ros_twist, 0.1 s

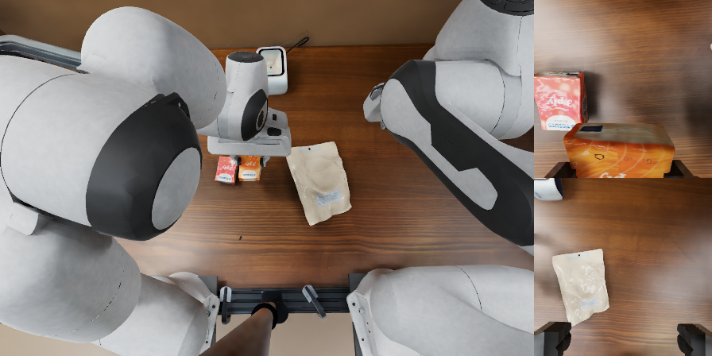R 323 -242 321, -3 0 -100, 2 -100 -1, 78. L 334 76 104, -41 2 -91, -6 -100 0, 48. Camera 23 29 896, 32 1 -95, -2 -100 -1

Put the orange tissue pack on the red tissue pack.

right_twist: {linear: {x: 0.000, y: 0.000, z: 0.000}, angular: {x: 0.00, y: 0.00, z: 0.00}}
right_gripper: {position: 0.078}
left_twist: {linear: {x: -0.006, y: -0.062, z: -0.116}, angular: {x: 0.00, y: 0.01, z: -0.13}}
left_gripper: {position: 0.040}
